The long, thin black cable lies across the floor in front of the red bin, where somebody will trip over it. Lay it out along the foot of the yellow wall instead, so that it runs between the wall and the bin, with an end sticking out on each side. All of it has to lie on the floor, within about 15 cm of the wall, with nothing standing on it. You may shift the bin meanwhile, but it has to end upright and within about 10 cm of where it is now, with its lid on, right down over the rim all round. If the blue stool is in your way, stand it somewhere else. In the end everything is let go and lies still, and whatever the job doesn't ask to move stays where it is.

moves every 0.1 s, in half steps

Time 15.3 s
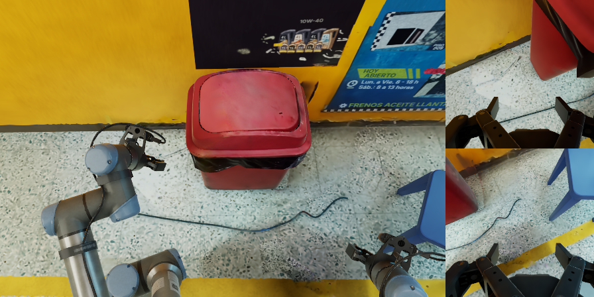C563 R603753290519588544590502457088 L439753368518588544591502458087

L494506504498496500500
L474522515494486498500
L447548532490472494500
L417574543484456491500
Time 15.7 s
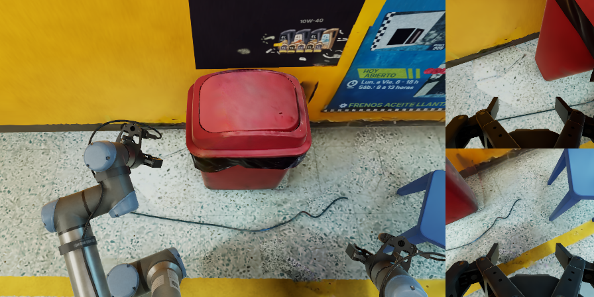C563 R603753290519588544590502457088 L433758372515589542595498468087

L393596547480442489500
L373616544476430487500
L357634537474422485500
L349646521474416485500
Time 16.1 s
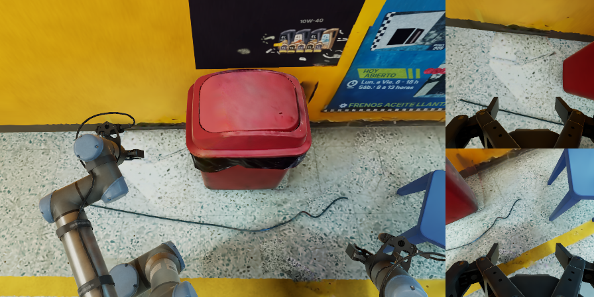C563 R603753290519588544590502457088 L409780380506594533598488514087

L344654501472412485500
L349658481474410487500
L357658465474410487500
L372650448476412489500
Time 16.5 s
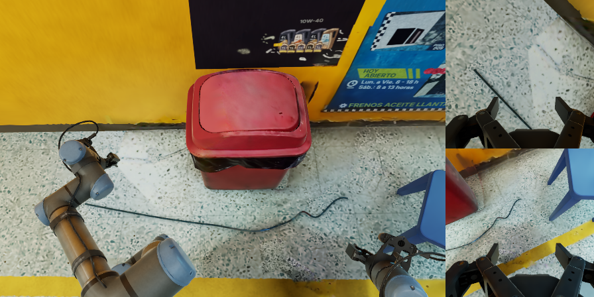C563 R603753290519588544590502457088 L382808376500598518574488567087

L388640438476416491500
L408626431478424493500
L428610432482432495500
L446588438486444496500
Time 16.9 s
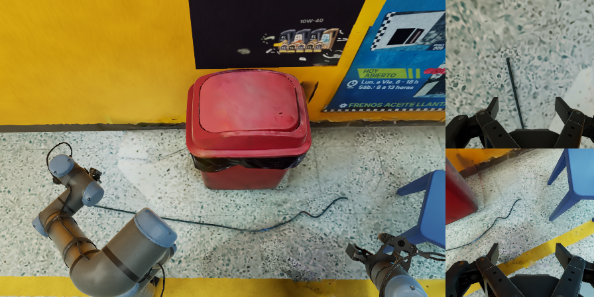C563 R603753290519588544590502457088 L366830364499600505534496594087

L462564451488458498500
L479540469492476498500
L492518486496490498500
L498506496
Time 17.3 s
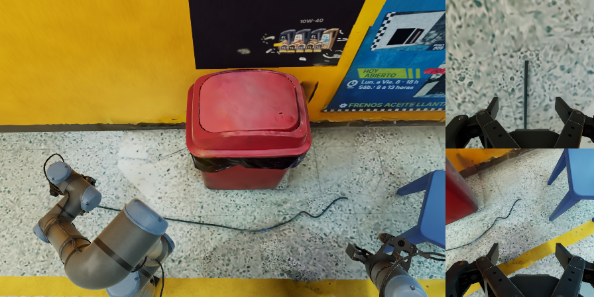C563 R603753290519588544590502457088 L362837359500600500520500598087

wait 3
R500502506
R503506524498504502500
R508516550494508506500
R512526576490514510500
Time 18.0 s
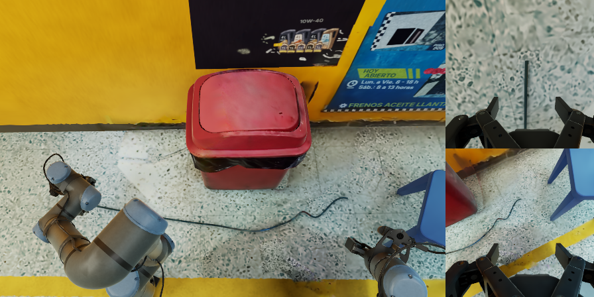C563 R604755296518589542589503454088 L362837359500600500520500598087

R517540598488518512500
R522556617488520514500
R526576633487524516500
R533598641485526517500
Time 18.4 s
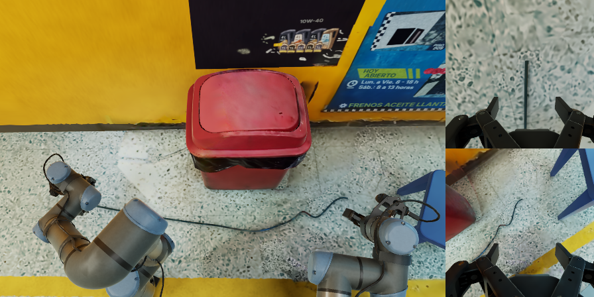C563 R608766317514594532582507443088 L362837359500600500520500598087

R535618645483530517500
R539640643481530517500
R538658637481530517500
R538674625481530517500
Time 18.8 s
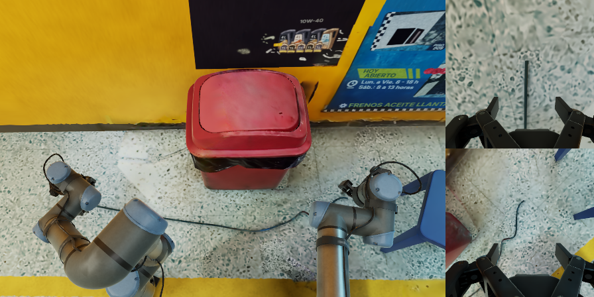C563 R614792343509598518568507427088 L362837359500600500520500598087

R536682609482530515500
R535684591482530513500
R530678573484526511500
R526662557484522509500
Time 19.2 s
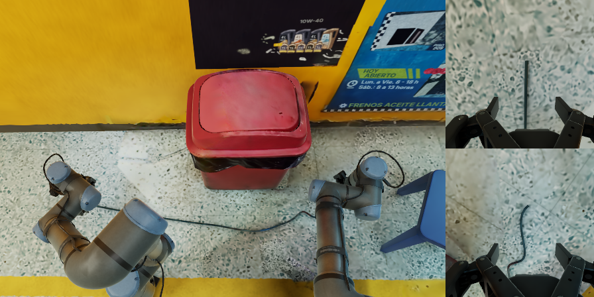C563 R620826359503600505554503416088 L362837359500600500520500598087

R521638541488518508500
R517606527490514506500
R510566514496510504500
R504528506
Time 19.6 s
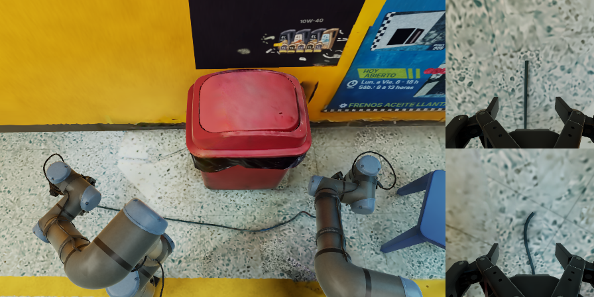C563 R623843364500600500547500412088 L362837359500600500520500598087

R502506502
hold
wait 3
R500506500498500500495 L500506500
R500508500 L498512500
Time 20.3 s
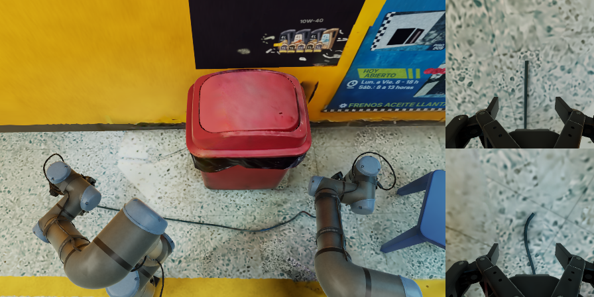C563 R623844364500600500546500411085 L362838359500600500520500598087

R502514500500500500488 L498522502500500500488
R502516502500500500492 L498528502500502500488
R502520500500500500485 L500532502500502500481
R502518500500500500492 L500532502500502500492
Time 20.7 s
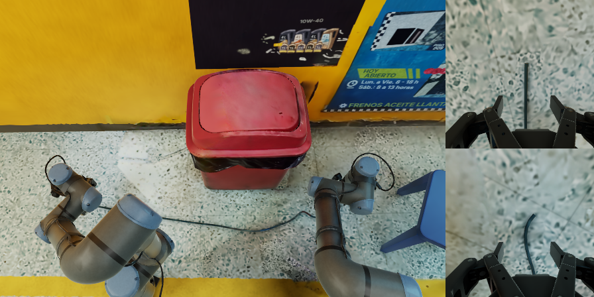C563 R623847364500600500546500411071 L361843359500600500520500598071

R502516502500500500485 L500532502500502500484
R502518500500500500492 L498532504500502500491
R502518502500500500484 L498532502500502500484
R502518502500500500491 L498532502500500500492
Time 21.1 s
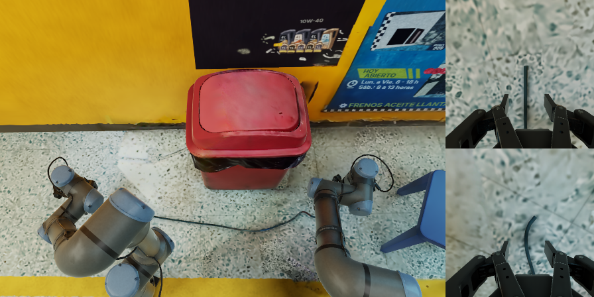C563 R624850364500600500546500411055 L360848360500600500521500598055

R502520500500500500484 L500532502500502500485
R502518500500500500492 L498532502500502500492
R500518500500500500485 L500528502500502500484
R500520500500500500492 L502524500500500500491
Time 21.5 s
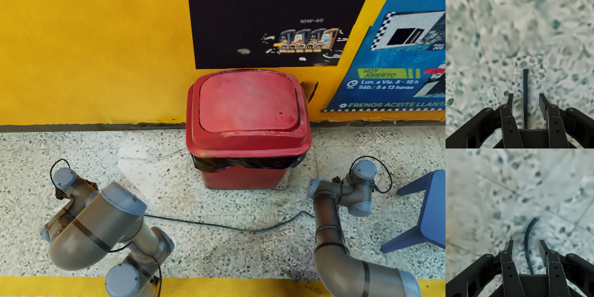C563 R624854364500600500546500411039 L360853360500600500522500598039

R500516500500500500485 L502518500500500500485
R500512500500500500492 L502514498500500500493
R500508500500500500488 L502508500500500500489
R500506500500500500495 L504506498500500500495
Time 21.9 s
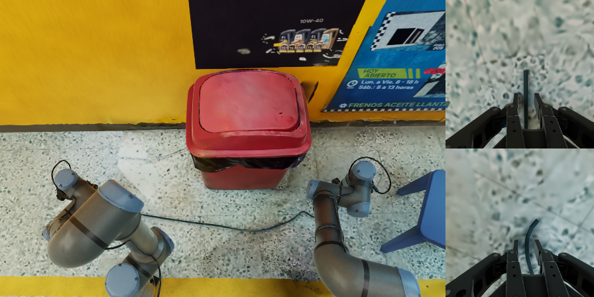C563 R624856364500600500546500411025 L360855360500600500522500598025

R500504500500500500473 L502504500500500500473
R500502500500500500478 L502502500500500500477
R500500500500500500479 L502502500500500498479
R500500500500500500493 L502500500500500500493
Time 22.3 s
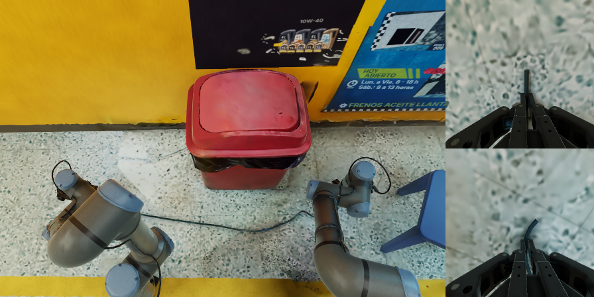C563 R624856364500600500546500411007 L360856360500600500522500598007

R500500500500500500493 L500500500500500500493
R500500500500500500493 L500500500500500500493
hold
hold
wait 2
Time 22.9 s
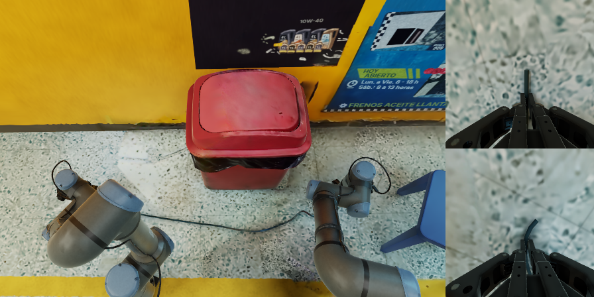C563 R624856364500600500546500411007 L360856360500600500522500598007

R500474494 L500474492
R500448486 L500446486
R499406482506504502493 L495406484502498500493
R499386480510508504493 L494390486504496500493
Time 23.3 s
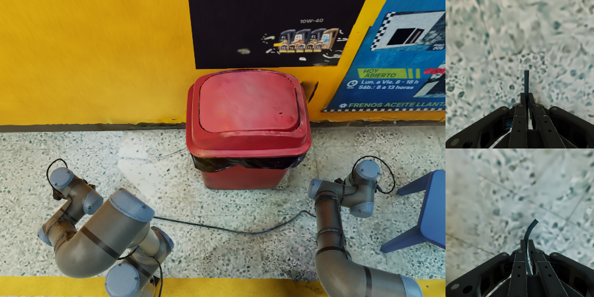C563 R624848362499600500546500411007 L360848358501600500522500598007

R499372482514512506493 L492376486504494502493
R499374482516512505493 L490376486506494502493
R499376484518512505493 L490374488506494500493
R499374484518512507493 L488376488508494500493
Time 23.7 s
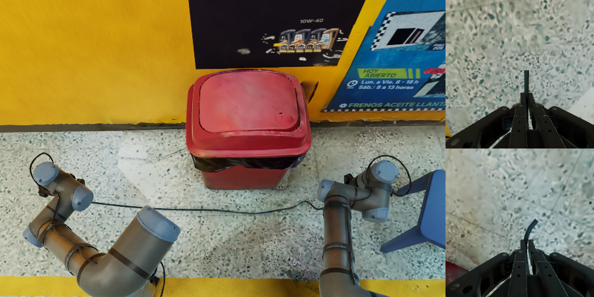C563 R624823359496599512538513408007 L359822355501600504517496598007

R500374486516514507493 L490376490506494500493
R502372486518514507493 L490376488506492500493
R502372486518514507493 L490376490506492500493
R501372484520514507493 L490376488508492500493
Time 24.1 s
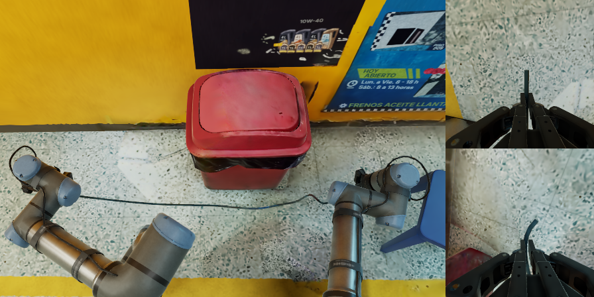C563 R624800356492597523528524407007 L357800353501600508513492599007

R500372486518514507493 L490376490508494500493
R500372486518514507493 L490376490506494500493
R500370486518514507493 L488376490506492500493
R500372486520514507493 L488376488506492502493
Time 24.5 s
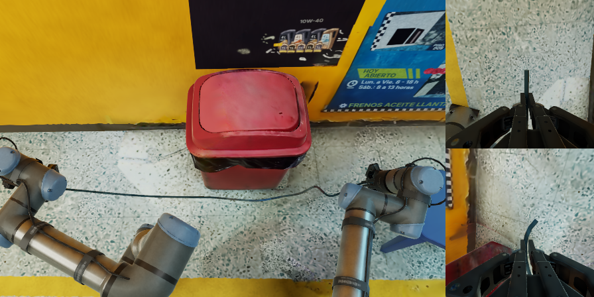C563 R623777354490593535519536409007 L355777351501599512508488599007

R500372486520514507493 L490376488508492500493
R502372486520514507493 L490376490506494500493
R501370484518514507493 L490376490506494500493
R499372484518514507493 L488378490506494500493
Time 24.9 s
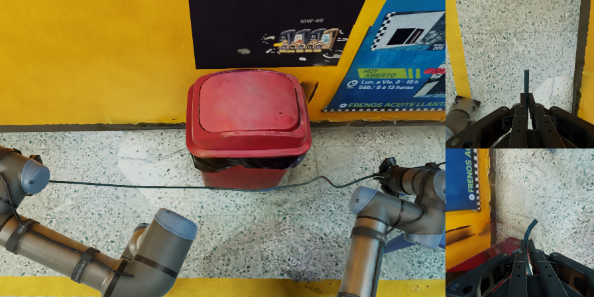C563 R624755351489588547508548413007 L353754350501599516504484599007

R499372484518514507493 L490378488508492500493
R499372484520516507493 L490378488508492500493
R502416490512510504493 L494422492504494500493
R500464494506504502493 L496468498
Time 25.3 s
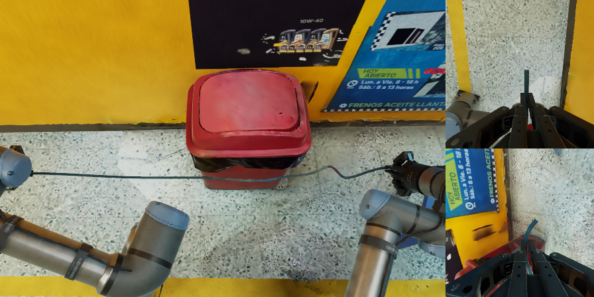C563 R624736349490582556500556417007 L352736348500598520500480598007

hold
hold
hold
hold
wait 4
